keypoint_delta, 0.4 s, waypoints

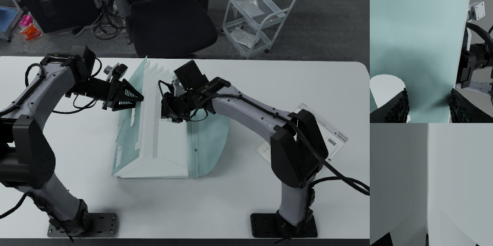R -69 682 353, -73 68 -3, 68 73 1, 26. L -130 613 369, 88 48 -3, 48 -88 1, 42. Camera 809, 2 90 44, 100 -2 0

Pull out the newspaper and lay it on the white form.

R485506498496497503501504504 L500500500480537500520463500
